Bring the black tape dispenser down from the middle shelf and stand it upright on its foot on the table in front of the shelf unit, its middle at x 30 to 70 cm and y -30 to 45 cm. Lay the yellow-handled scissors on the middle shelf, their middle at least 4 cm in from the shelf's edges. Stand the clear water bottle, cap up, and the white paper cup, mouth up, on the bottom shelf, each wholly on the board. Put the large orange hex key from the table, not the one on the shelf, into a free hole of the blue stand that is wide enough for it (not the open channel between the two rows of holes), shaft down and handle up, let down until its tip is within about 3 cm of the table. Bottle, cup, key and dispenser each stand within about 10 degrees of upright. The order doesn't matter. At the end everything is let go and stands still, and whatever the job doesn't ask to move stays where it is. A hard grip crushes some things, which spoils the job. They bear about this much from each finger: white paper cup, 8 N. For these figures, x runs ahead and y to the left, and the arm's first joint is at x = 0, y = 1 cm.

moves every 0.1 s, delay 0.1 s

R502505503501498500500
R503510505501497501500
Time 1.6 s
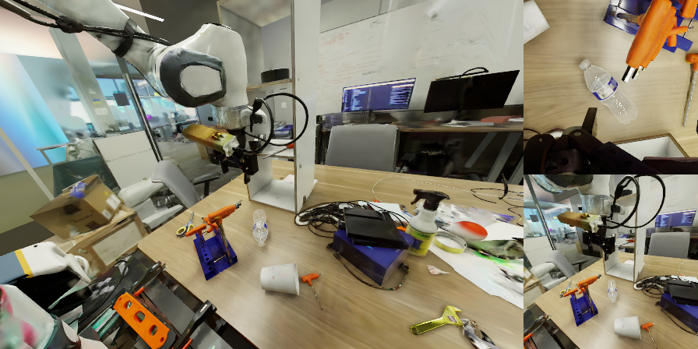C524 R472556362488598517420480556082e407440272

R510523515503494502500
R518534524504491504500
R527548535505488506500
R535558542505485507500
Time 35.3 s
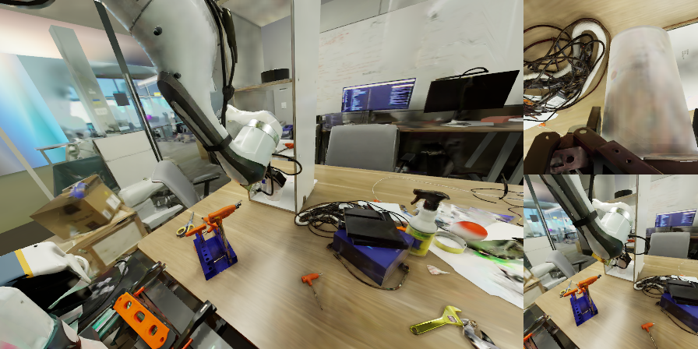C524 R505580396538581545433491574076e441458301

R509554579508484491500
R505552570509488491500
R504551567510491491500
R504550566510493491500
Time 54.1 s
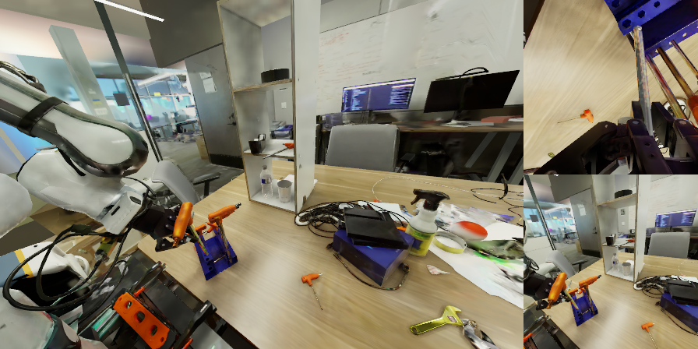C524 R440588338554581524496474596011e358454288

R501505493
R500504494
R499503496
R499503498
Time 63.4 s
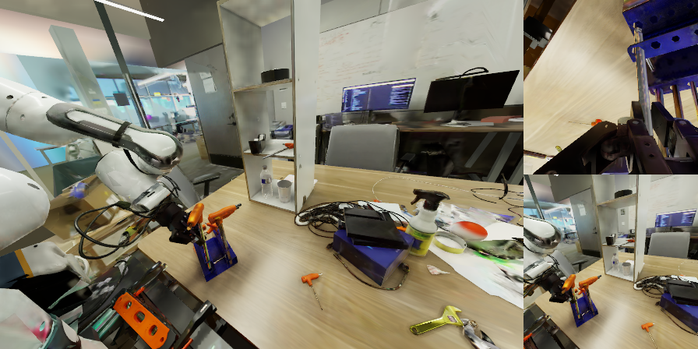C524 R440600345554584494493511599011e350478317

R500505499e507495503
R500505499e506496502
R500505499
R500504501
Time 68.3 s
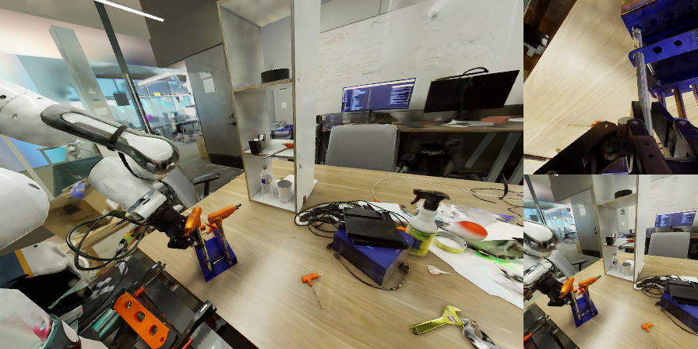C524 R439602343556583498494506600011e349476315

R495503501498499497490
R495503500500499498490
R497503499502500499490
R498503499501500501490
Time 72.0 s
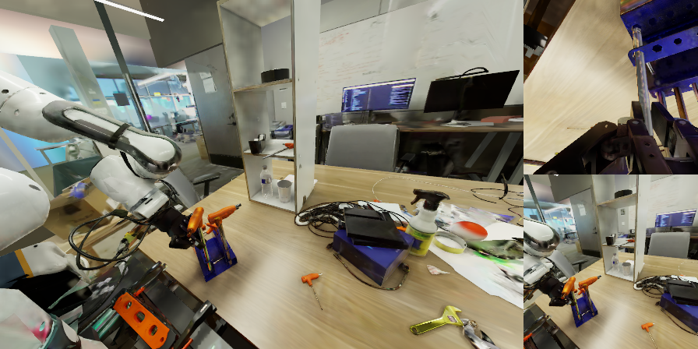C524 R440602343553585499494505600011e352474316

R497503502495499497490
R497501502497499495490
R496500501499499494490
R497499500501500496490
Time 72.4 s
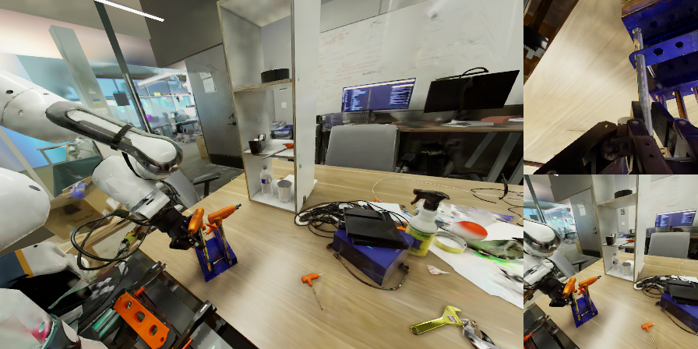C524 R440603343553585498493506600011e353474317

R498499499503500497490
R499500499
R500501500501501500490
hold
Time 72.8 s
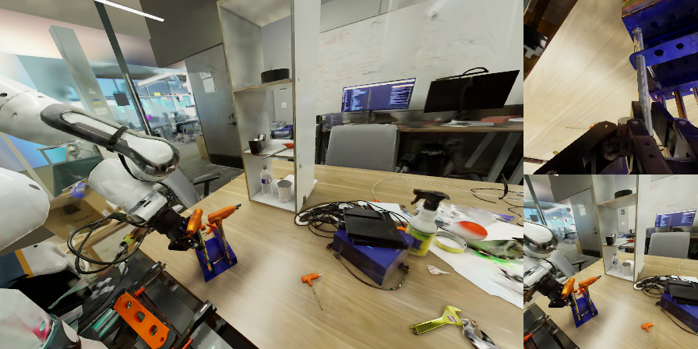C524 R439603343555584500492505600011e351475315

R500501502499501501490
R500501502
R500501502
R500501502
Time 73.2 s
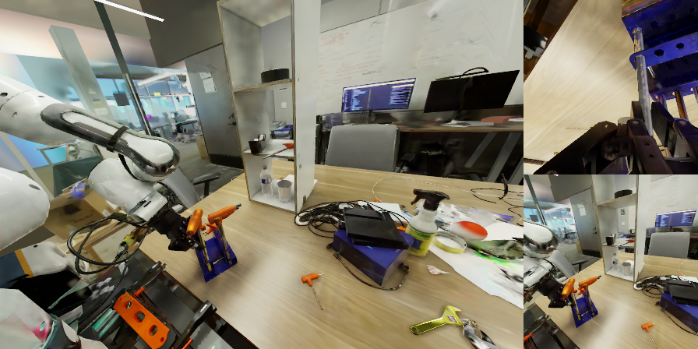C524 R439603343555584500493505600011e351474316

R500501502
R499501502
R499501502
R499500502
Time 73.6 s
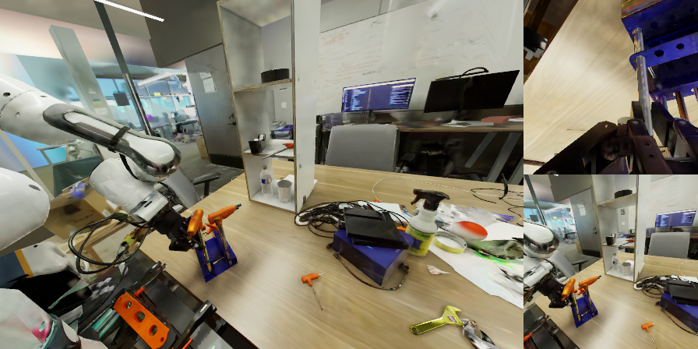C524 R440604343554584499493505600011e352474316

R499499502
R499499502
R499499501
hold
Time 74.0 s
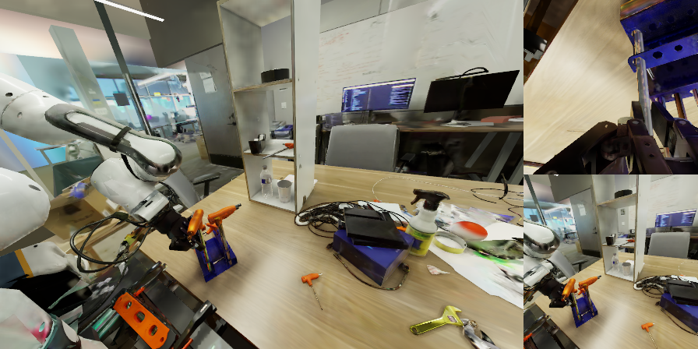C524 R439604343554584499494505600011e352475317

hold
hold
hold
hold
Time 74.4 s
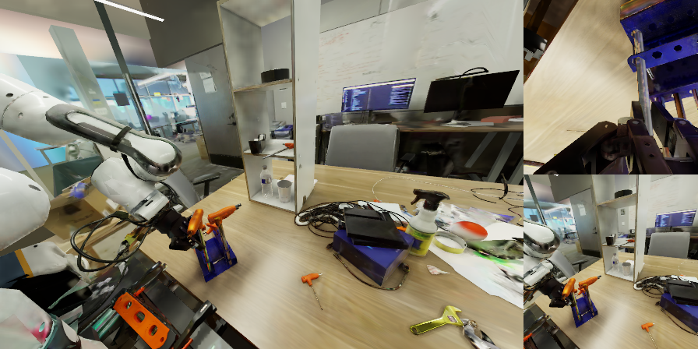C524 R439604343554584499493506600011e352475317

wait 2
R500502499
R499505499500500498490
R498507499e491510499
R497510499501500497490
R496511499502501497490
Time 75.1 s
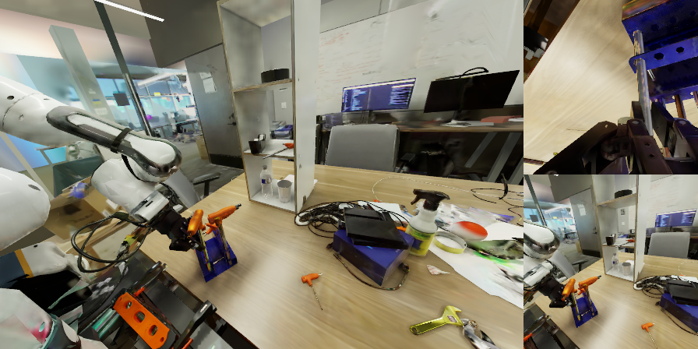C524 R439604343555584498492507599011e351476317

R496512498502501497490
R497510498502501497490
R499507499502501498490
R500505499503501499516e498502499
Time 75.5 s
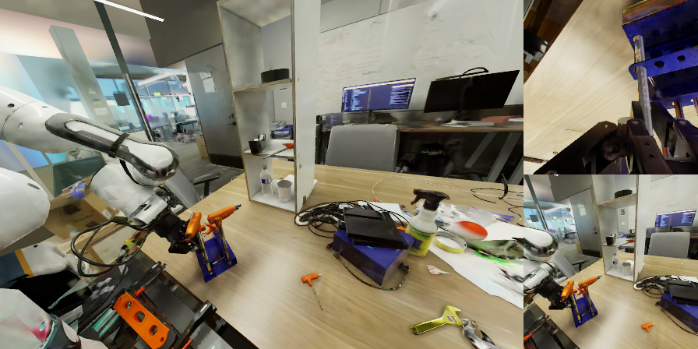C524 R438607343556583498492508599011e348479317

R500503499503502499516
R500503499503502500516
R500503499503502500508
R501503499503502500500
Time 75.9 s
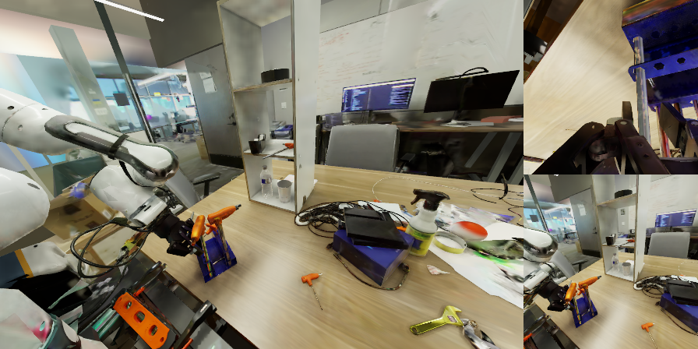C524 R438607343557582498492508599027e348480317

R501502499
hold
hold
hold
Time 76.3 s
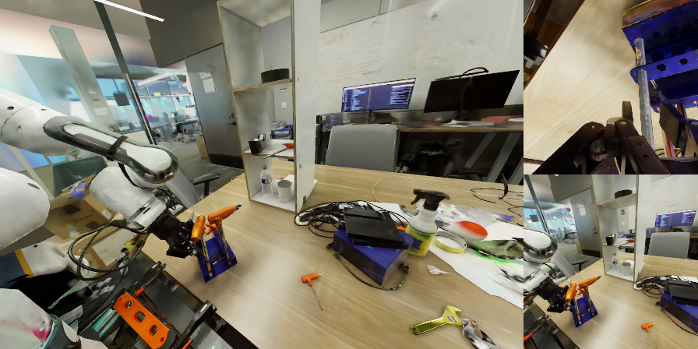C524 R438608342557582499494506600026e348480317

R499500502
R499500502
R498500501
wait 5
R493496500
R487493500502499501500
R475485500505500503500
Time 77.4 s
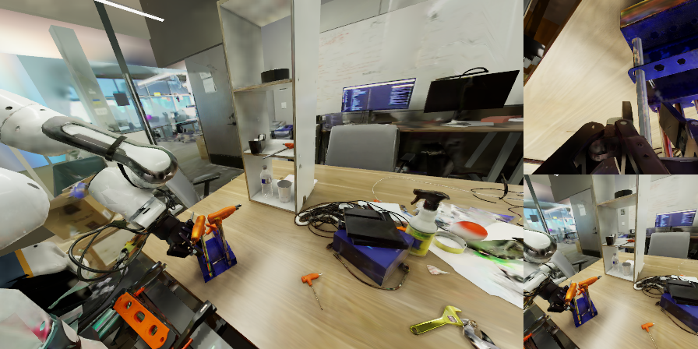C524 R438608343557582500493505600026e347480315

R466477499507500504500
R461469500508501505500
R458464500508501506500
R461461502509502506500
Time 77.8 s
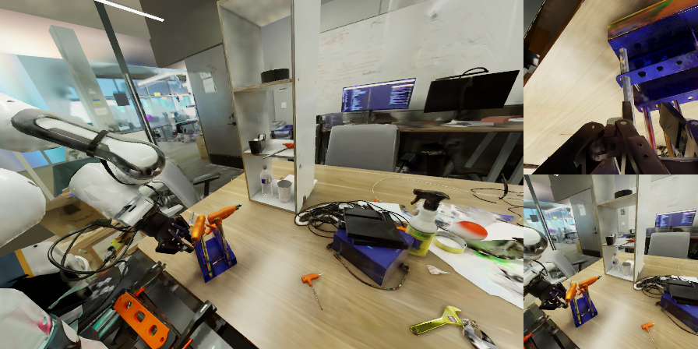C524 R429602344555583506491498600026e344475306

R465458504510504506500
R475456509515508507500
R484455513519512509500
R495455518524518511500e519469460
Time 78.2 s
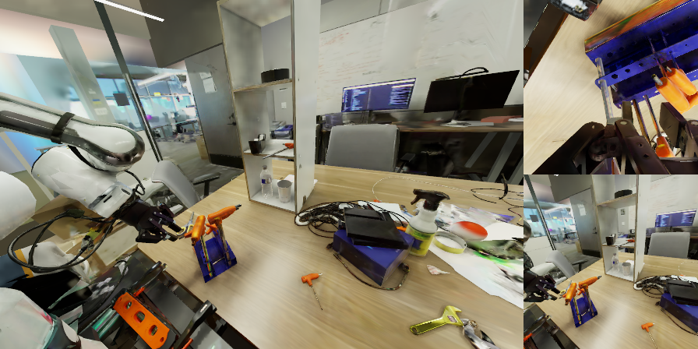C524 R419591348550585517494484599026e342469290

R501457519528522513500
R507461521530524514500
R510465522532524514500
R511470522532524514540
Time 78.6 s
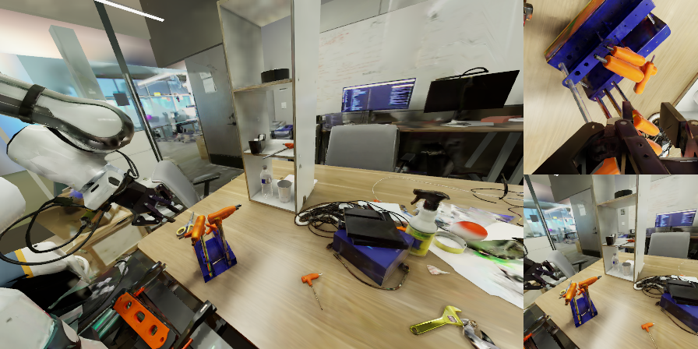C524 R419578355546583531516458589026e346462279

R512472522532524514540
R513473523532525514540
R514473523532526514540
R516473525532527514535
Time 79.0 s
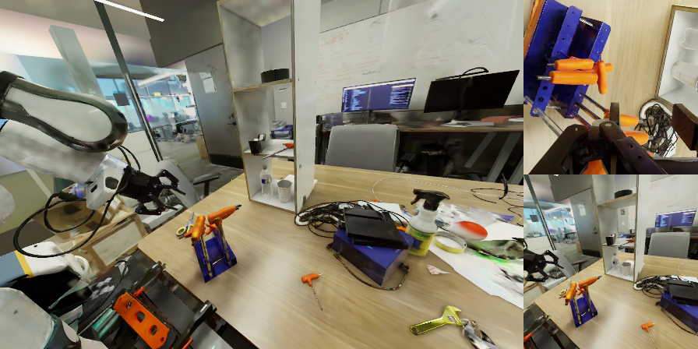C524 R423570363545576547541436565051e353456271

R517473526532527515526
R518474528532528516517
R518475530531529518508
R518477531530529520500e523487505
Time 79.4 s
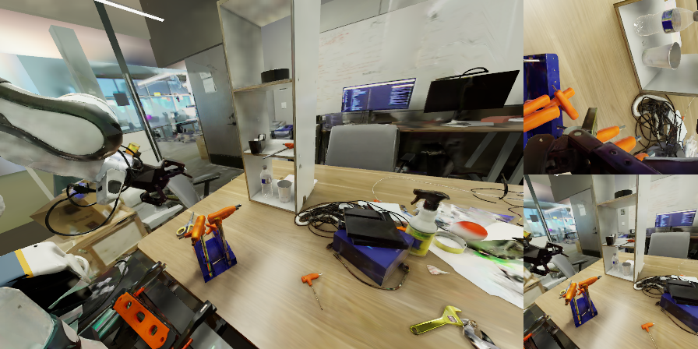C524 R428562371550566557563428528082e359452266

R519478532529529521500
R519478536528529523500
R520478539527530524500
R521480540525530526500
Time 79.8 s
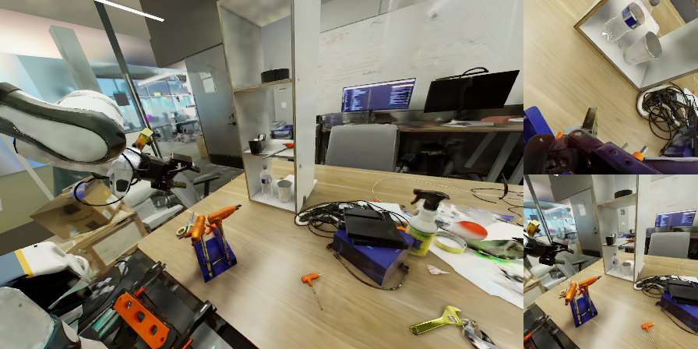C524 R433557378555559559578439488081e365448268

R523482540524530527500
R523484540523529528500
R522486540523529529500
R521488540522529530500
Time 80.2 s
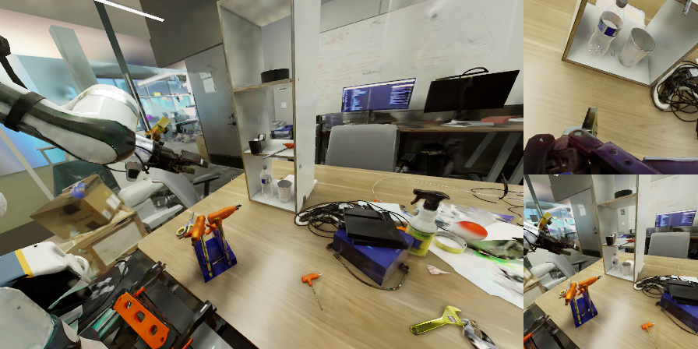C524 R439553387557560556581467452081e373445274

R521489540522528531500
R521490540521528532500
R521491540521527532500
R521491541521527532500
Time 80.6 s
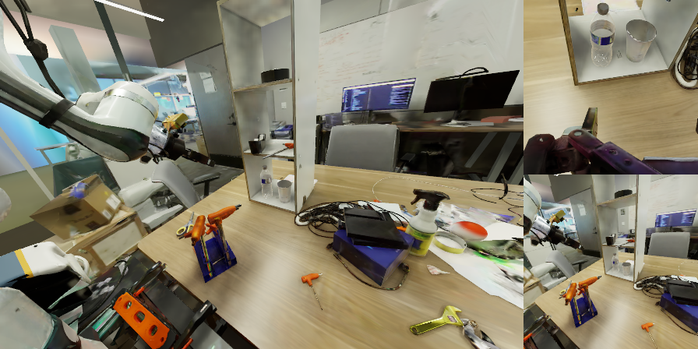C524 R444551396555566552568501427081e383442280

R521491541521527532500
R522490542521528533500
R523488543521528532500
R523487543521528532500
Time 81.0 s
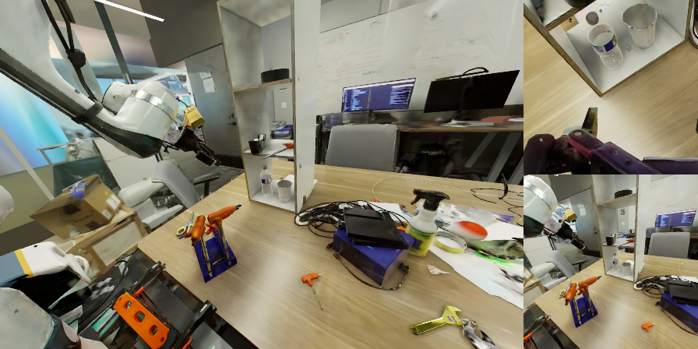C524 R449551405548572550540533415081e396441285

R524486544521529531500
R525485544521529531500
R525483544521529530500
R527482543520530530500
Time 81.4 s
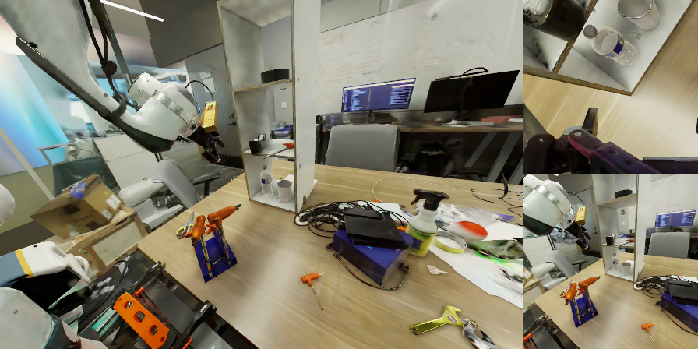C524 R455550414540576550501555416081e408442289

R528482543520530529500
R529481543520531529500
R530480543520532528500
R531480542519532528500
